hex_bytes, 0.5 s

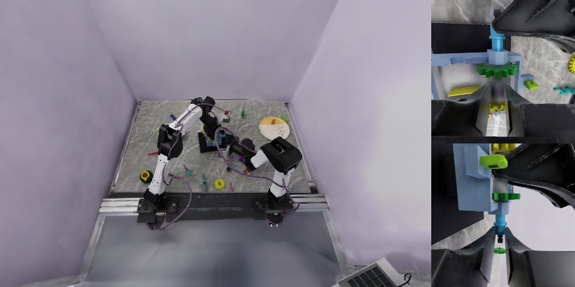R 78 839 571, -73 19 65, -3 -97 24, 16. L 2 836 571, 53 83 -14, 15 -26 -95, 20. Camera 937, 1 85 53, 100 -2 0

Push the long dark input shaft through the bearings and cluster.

7FD7FC8047FF80E811FFF8087FB7ED80A80C808FFF
